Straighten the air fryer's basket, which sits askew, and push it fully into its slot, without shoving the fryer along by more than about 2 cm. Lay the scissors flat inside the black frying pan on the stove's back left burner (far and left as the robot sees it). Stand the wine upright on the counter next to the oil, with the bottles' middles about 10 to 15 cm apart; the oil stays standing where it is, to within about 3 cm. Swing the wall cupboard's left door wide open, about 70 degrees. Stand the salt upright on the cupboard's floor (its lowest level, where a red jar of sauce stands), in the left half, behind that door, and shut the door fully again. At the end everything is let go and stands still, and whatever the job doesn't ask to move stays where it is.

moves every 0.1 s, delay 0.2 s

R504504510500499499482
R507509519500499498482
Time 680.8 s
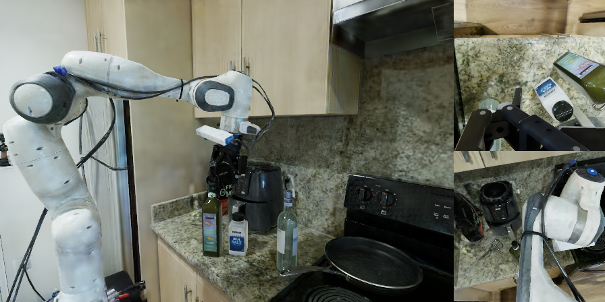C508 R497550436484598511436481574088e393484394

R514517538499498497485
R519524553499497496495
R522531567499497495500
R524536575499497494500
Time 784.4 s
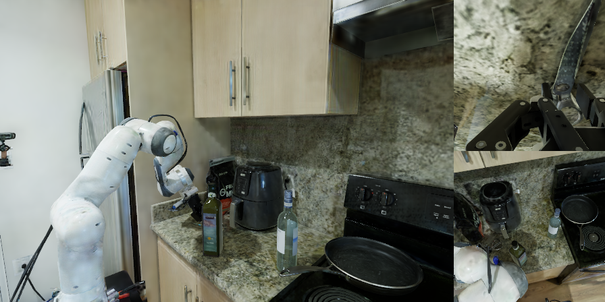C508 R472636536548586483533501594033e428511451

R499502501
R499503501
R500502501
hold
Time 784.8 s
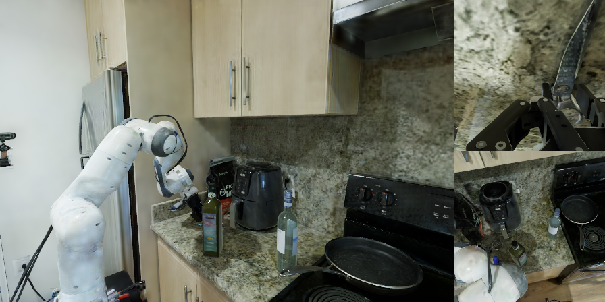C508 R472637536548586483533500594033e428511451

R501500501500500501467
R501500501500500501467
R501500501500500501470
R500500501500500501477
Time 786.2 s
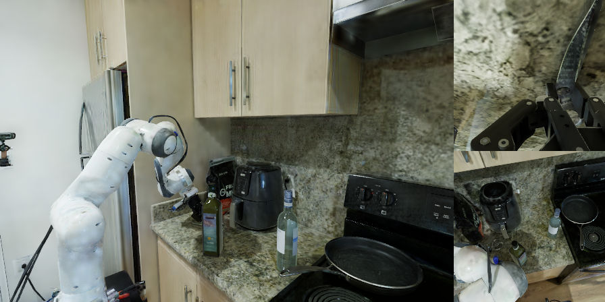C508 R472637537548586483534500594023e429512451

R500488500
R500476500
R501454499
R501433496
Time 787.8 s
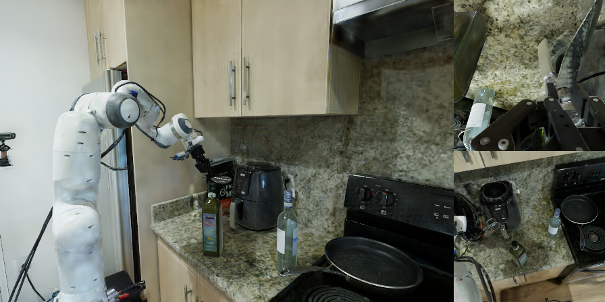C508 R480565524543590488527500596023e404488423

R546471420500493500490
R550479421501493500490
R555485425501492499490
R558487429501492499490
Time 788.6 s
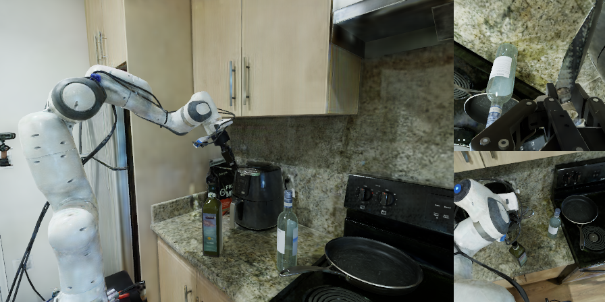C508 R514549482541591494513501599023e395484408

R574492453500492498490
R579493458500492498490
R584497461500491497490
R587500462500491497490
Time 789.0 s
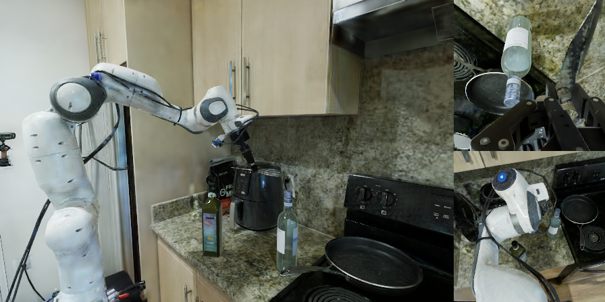C508 R533546465541591498504500600023e401485407

R588505463500489497490
R589508464500489496490
R590513465500487496490
R590517465500486496490
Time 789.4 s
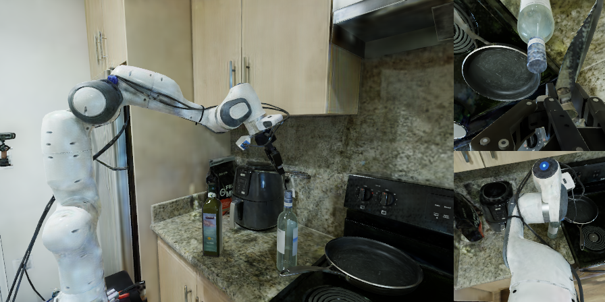C508 R556548452543590504493499600023e415488409

R589525466500485496490
R589530467500484495490
R586538468500484495490
R583544470501483495490
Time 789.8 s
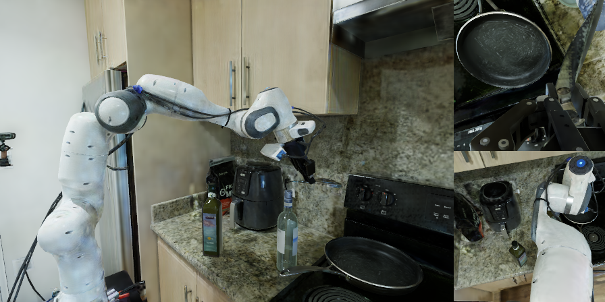C508 R579555440543590511478499597023e432496410

R577553474501484495490
R573558476502484495490
R566565479502486495490
R560570482502488495490
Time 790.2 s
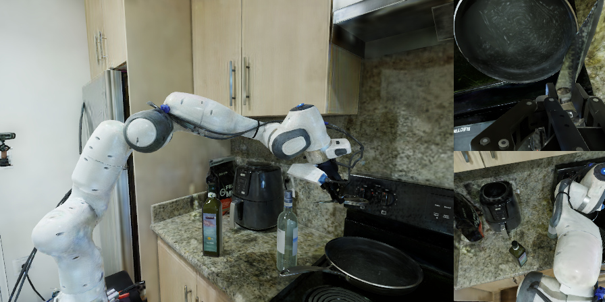C508 R598572431542589519460499592023e450509408

R550573485502491495490
R542574489503493495490
R532566493503495495490
R525557495502497496490
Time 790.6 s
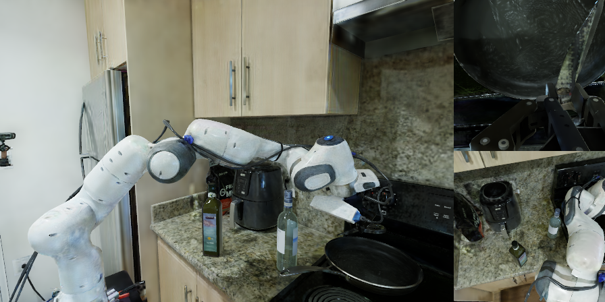C508 R610596426540588525449499586023e463527405

R519541497502499496490
R515529498502501496490
R512513499502501497490
R510503498501501497490
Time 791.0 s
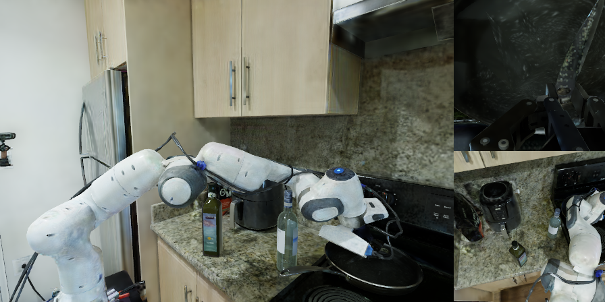C508 R614614425540587527446499584023e469538403

R509496498501502497490
R507494498501502498490
R506495498501502498490
R506497498
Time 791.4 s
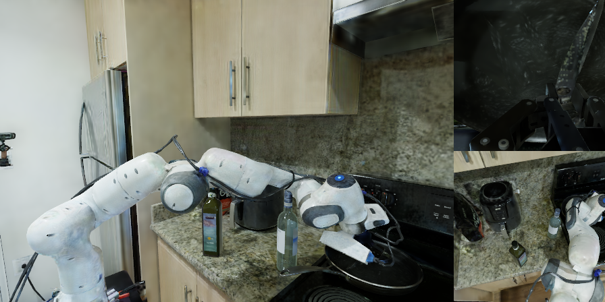C508 R615615425541587527446500584023e470541403

R505498498
R504500498
R502501498
hold
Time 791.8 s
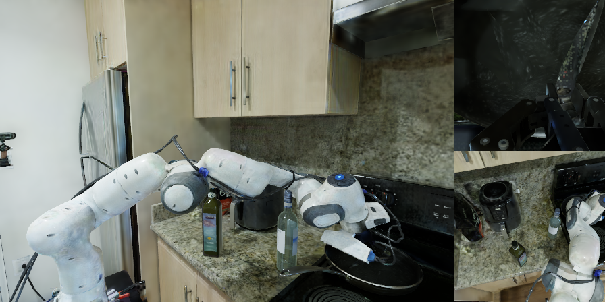C508 R616614425543586527446500584023e470541403

hold
hold
hold
hold
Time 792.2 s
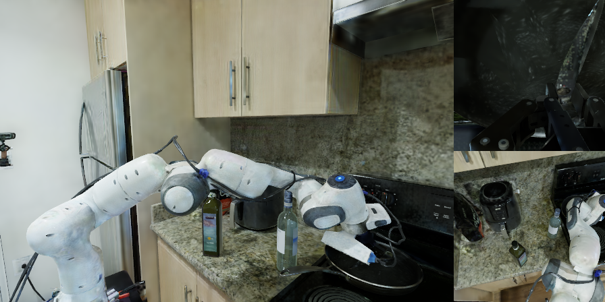C508 R616614424543586528447499585023e470542403

hold
hold
R500506500
R500512501
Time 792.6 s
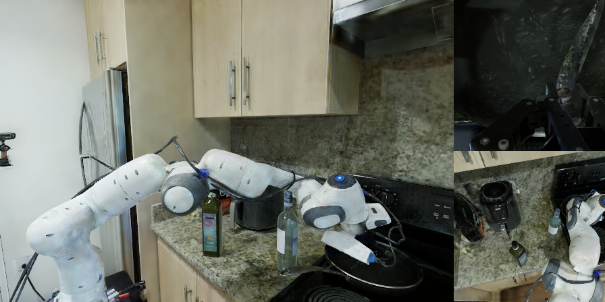C508 R616614424543586527447499585023e470542403

R501518501
R501523501
R501518501
R501511501
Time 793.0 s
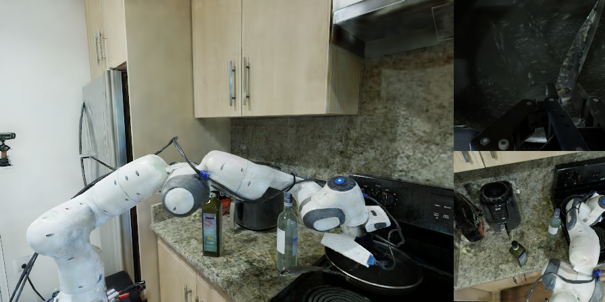C508 R616618424543586527448499585023e471543403

R502503501
R501501501
R501500500500499499522
R500500500500499500522
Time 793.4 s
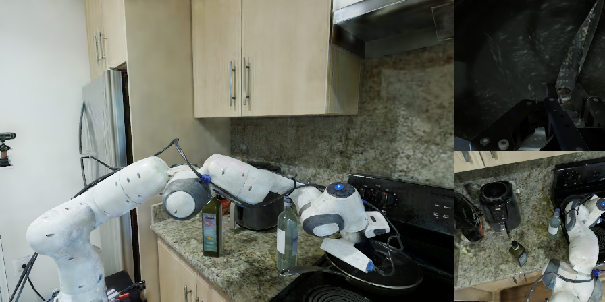C508 R616621424543586527448499585023e471545403

R500500501500499500522
R500501501500499500515
R499492500500499500506
R498482500
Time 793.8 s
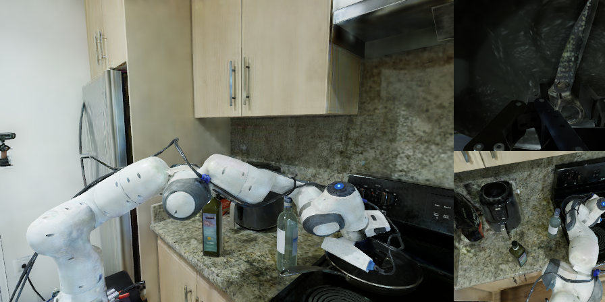C508 R617620424544586527448499585045e471545403

R495463500499498501500
R490448501499497502500
R474440501499492503500
R460437500499488504500
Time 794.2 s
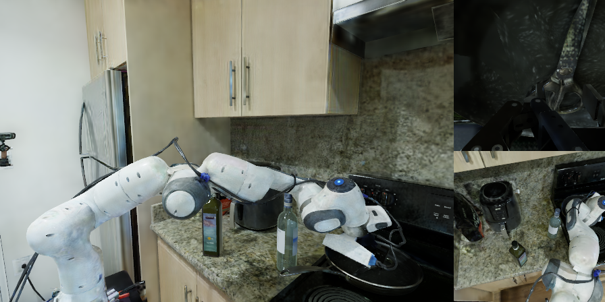C508 R619612424546584527448501585045e470542403

R439441498499482504529
R422446497499478505529
R407452497500475506527
R397455499500473506518
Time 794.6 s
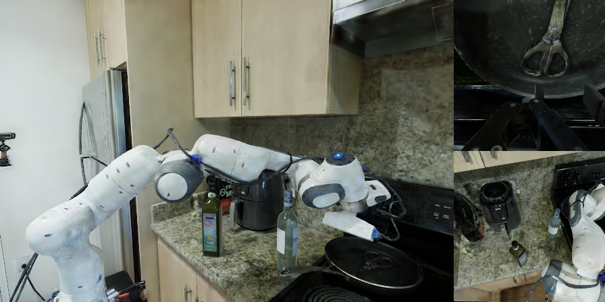C508 R612592425544584532438503578057e464528400

R392459504500474505509
R390461509500476504500
R391464518501479503500
R394466525501482502500
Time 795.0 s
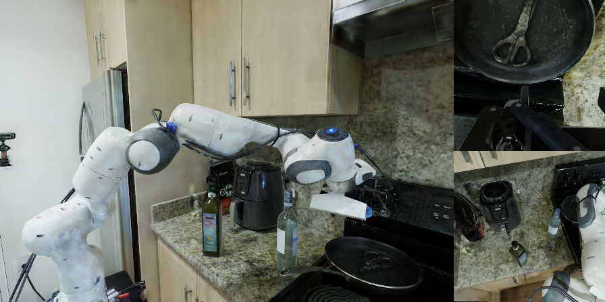C508 R591576426534584542421502561075e450509396

R403472529502486502500
R411478530502489501500
R424488528502492501500
R434496526502494501500
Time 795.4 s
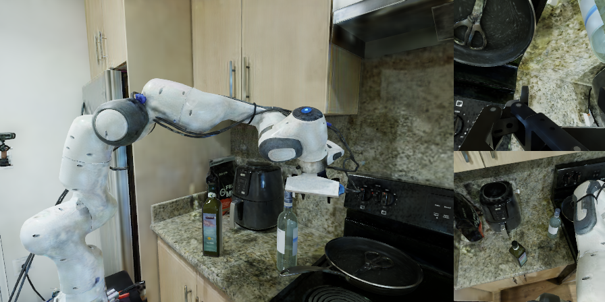C508 R570564435528583549412501548075e433496398

R450507521501496502500
R463515518501497502500
R475515510
R483512504
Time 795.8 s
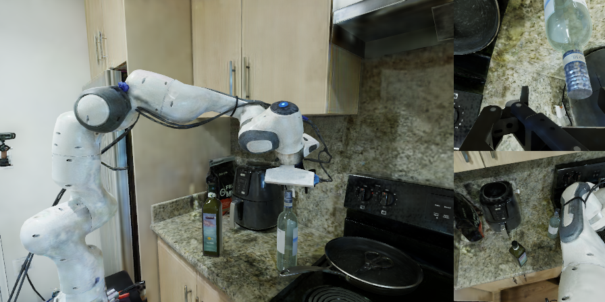C508 R557562444525582551410500543075e424490401

R487508500
R488505498
R489504498
R490503498
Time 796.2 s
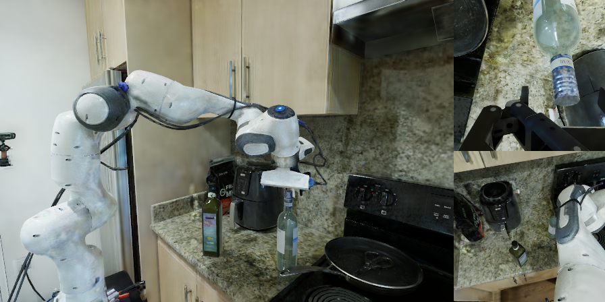C508 R556564446523582552409499542075e422490402

R492501497
R494500498
R497500499
hold
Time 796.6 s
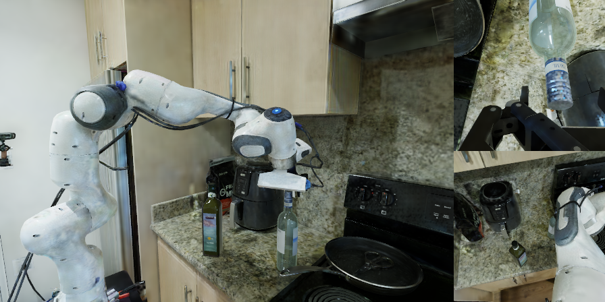C508 R553565445524582552410499543075e420489402

hold
R502500501
R502500501
R502500501
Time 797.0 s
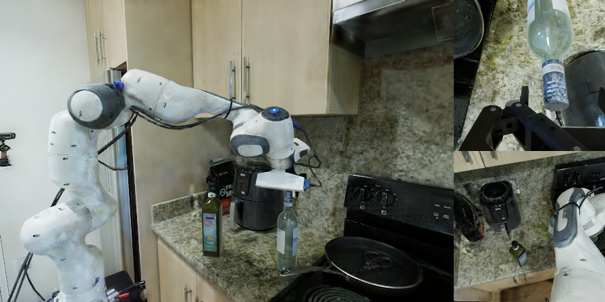C508 R552565445524582552410499543075e420489402

R502500501
R502500501
R503500501
R503500501
R506507505
R509514509
R511522514
R512527517
R511526516
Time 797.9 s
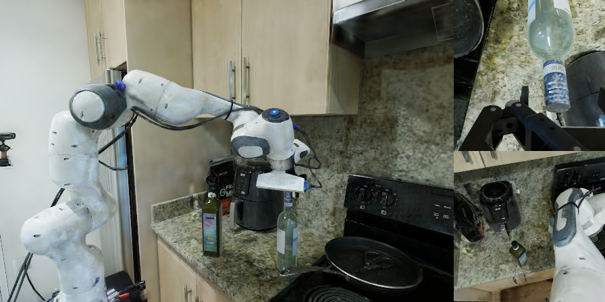C508 R554567447524582552410500543075e421489402

R510523514
R507514509
R505506505
R504500502
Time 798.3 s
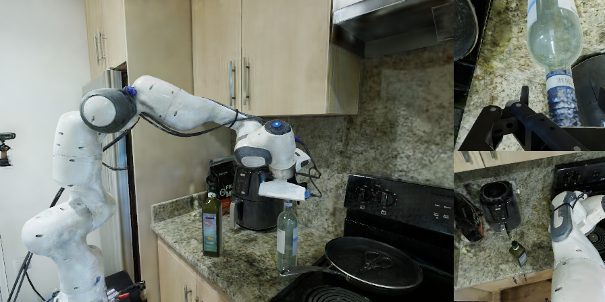C508 R556575451524582552410499543075e425491403

R504498501
R504498501
R503499501
R502500501
